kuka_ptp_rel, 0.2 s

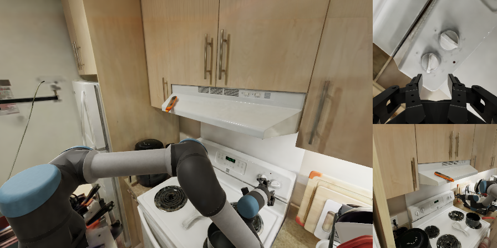R joints -218 -1 58 -218 -53 -139, 848 -311 242, 97 0 -25, 20 61 76, 42. Camera 85 -496 836, 63 70 -33, 74 -67 -2

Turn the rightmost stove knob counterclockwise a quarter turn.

PTP_REL {A1 -0.03, A2 0.00, A3 0.04, A4 -0.05, A5 0.03, A6 -0.01}
GRIP(41.7)
